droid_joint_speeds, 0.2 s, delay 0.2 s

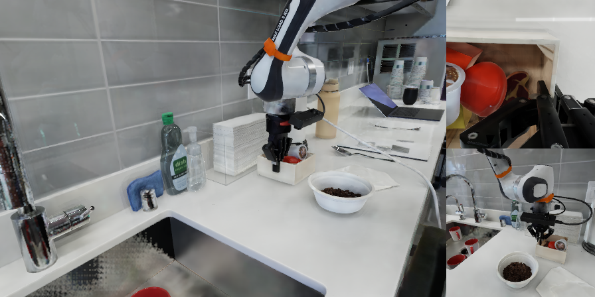R joints -23 24 0 -126 0 149 -25, 509 -216 42, -1 1 -100, -3 100 1, 5. Camera 100 453 370, 65 -69 -32, -74 -68 -4

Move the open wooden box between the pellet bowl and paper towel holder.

[0.02, 0.00, -0.01, 0.00, 0.01, 0.01, -0.01, 1.00]
